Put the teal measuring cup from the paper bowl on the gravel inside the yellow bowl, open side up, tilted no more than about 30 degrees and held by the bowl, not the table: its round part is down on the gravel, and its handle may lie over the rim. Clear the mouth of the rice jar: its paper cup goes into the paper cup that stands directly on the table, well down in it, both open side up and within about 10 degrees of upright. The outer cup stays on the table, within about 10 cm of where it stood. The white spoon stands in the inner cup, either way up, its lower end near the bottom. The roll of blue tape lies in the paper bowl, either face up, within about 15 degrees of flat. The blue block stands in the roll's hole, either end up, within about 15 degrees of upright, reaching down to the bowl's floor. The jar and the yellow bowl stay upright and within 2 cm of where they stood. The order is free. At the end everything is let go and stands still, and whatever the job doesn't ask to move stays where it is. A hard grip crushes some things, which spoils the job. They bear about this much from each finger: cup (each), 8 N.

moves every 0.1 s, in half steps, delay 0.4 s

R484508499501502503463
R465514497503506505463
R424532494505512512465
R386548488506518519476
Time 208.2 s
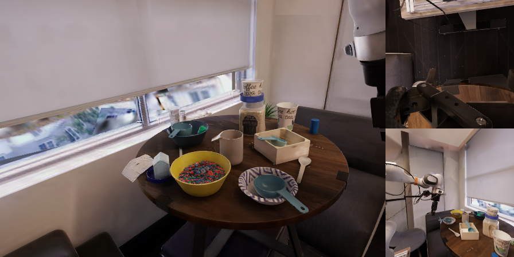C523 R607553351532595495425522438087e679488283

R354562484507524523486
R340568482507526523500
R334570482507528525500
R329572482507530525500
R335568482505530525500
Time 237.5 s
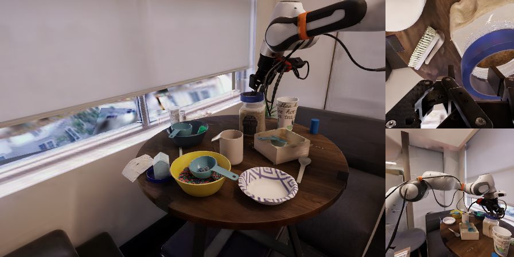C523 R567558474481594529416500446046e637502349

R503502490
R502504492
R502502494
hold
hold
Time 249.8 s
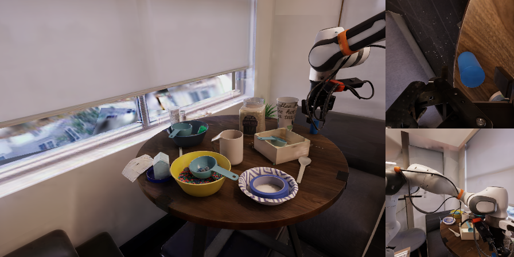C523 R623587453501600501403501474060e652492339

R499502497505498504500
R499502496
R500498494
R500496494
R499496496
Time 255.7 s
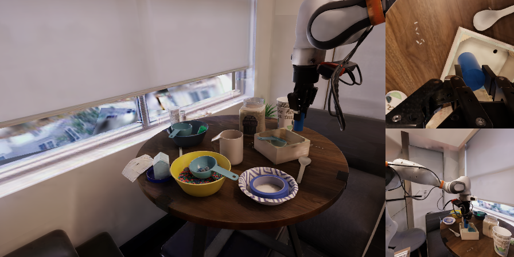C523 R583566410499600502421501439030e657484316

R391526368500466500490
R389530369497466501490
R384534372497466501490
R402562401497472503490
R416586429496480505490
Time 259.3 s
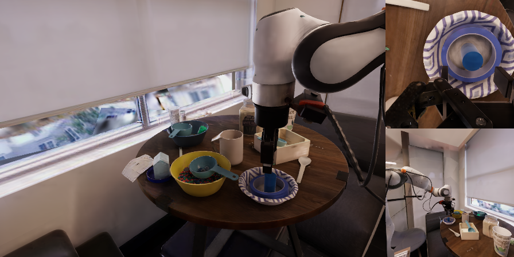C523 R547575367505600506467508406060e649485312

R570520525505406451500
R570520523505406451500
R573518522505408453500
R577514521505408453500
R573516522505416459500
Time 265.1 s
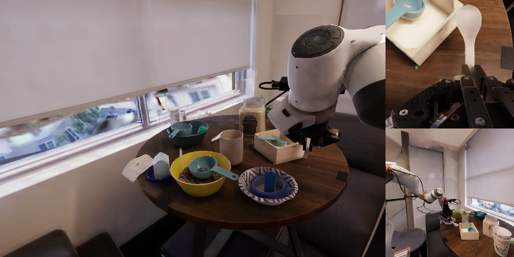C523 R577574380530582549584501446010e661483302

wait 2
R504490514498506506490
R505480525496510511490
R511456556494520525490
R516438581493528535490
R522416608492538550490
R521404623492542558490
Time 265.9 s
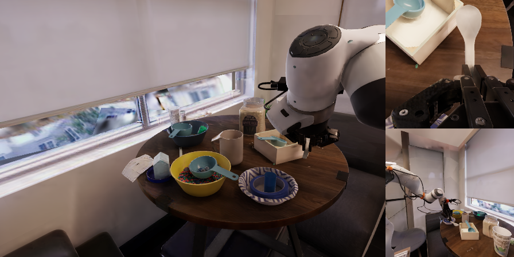C523 R577574380531582548583501445010e661483302

R523398631492544563490
R520396633492546565490
R517402636492548565490
R516408640491550566490
R514422650490552568490
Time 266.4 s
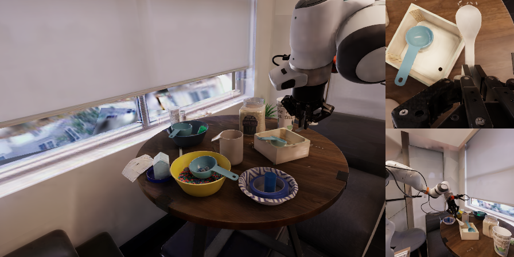C523 R580561397519591537567515427010e664483303

R513432662490554568490
R516448671490556568490
R516456678490558570490
R518466683490562570490
R522472684490564570490
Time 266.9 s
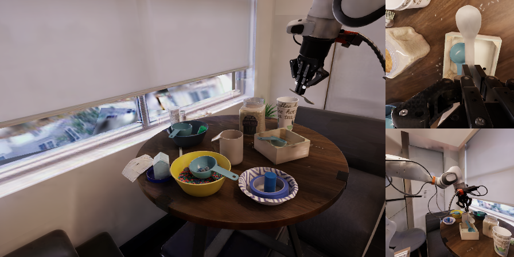C523 R586541423486595526524529407010e665484309

R525484681489564568490
R527492677489562566490
R528538633492552552490
R532580590494542538490
R532612550498532527490
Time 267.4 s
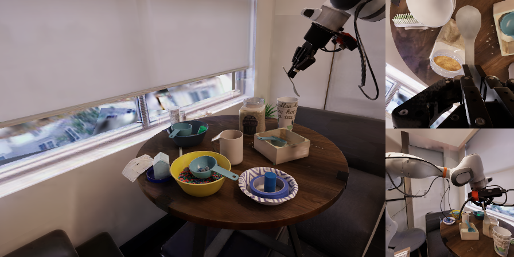C523 R590535453452583529476519405010e660485320

R538626525499526523490
R539616510501520515490
R537600502502516507490
R532578500504512501490
R525562500504510499490
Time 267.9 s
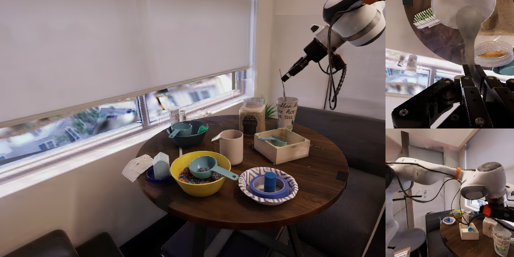C523 R593547470438569537450502413010e656488330

R521540500505508497490
R521526500505506497490
R521514500505506497490
R523510501503506497490
R523510501504506495490
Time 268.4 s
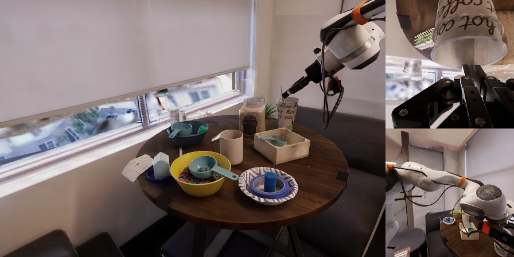C523 R595561470436567539447498415010e654489333

R523510501504506495490
R520508498503506497490
R514504496
R508500494
R502494492
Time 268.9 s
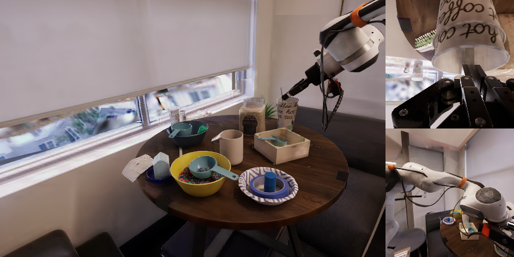C523 R595563470437567540446499416010e654489333

R500494494
R499496496
hold
hold
hold
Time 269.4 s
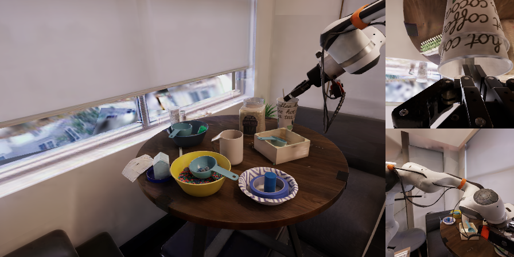C523 R598564470439567542444500417010e654489332

hold
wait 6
R499500504500500500522
R499500504500500500522
R499500504500500500522
R499500504500500500512
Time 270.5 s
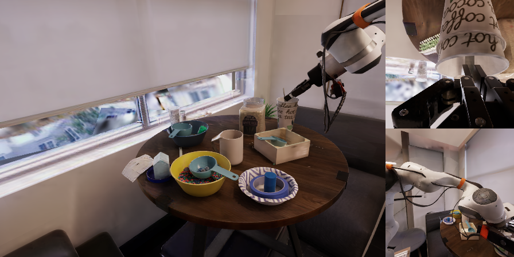C523 R598564470438567542444500417010e655488332

hold
hold
hold
hold
hold
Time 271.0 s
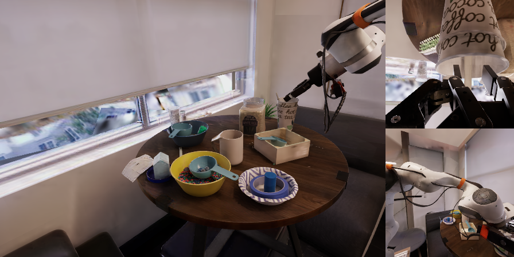C523 R598564470438567542444500417033e655488332

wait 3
R507478498
R513456492
R535416478500500500540
R553382458498500499540
R557380447496498501540
R555394442493498502540
R539438450491498501533
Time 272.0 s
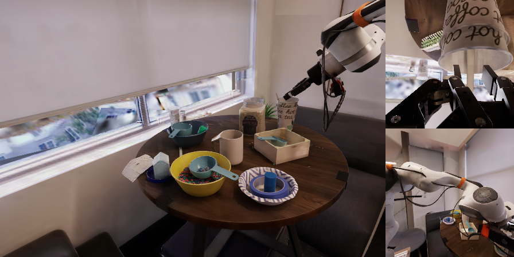C523 R598560471439566543444502417035e656488330

R524478459490500499524
R512506468490500499514
R507518473490500499505
R507518473490498499500
R506514475490498499500
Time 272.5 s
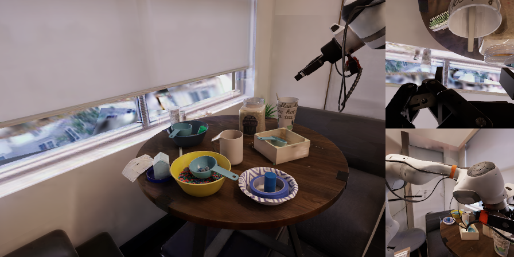C523 R606540467438564545444504417082e662485323

R507508477492500498500
R507502483
R504498487
R501496490
R499498496
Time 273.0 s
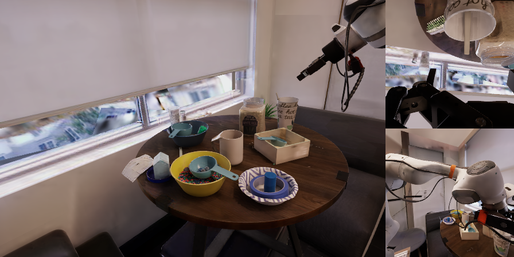C523 R606543466439567542444501417087e662485322

hold
hold
R499502504
R499502504
R499500504
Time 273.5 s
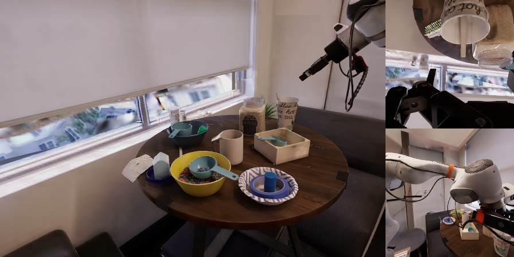C523 R607542464439567542444500417087e663485320

R501500504
R501500504
R501500504
R499500504
R499500504
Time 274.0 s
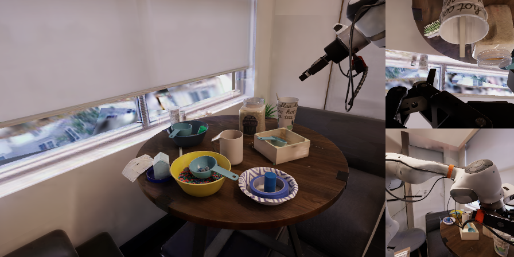C523 R607542463439567541444500417087e663485320

R499500504
R499500504
R499500504
R499500504
R499500504
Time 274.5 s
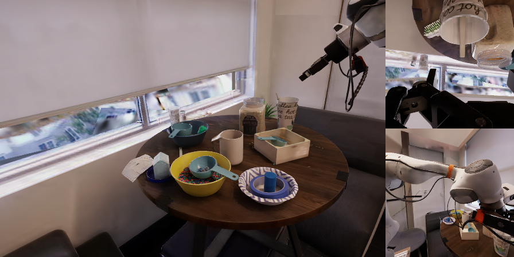C523 R607542463439567541444500417087e663485320

R501500504
R501500504
R501500504
R501500504
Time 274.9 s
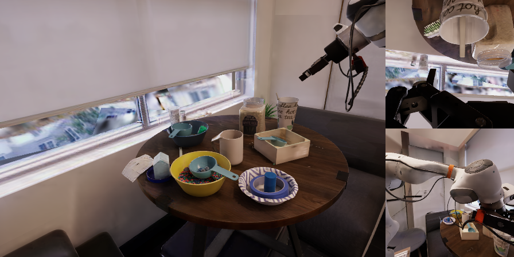C523 R607542463439567541444500417087e663485320

done
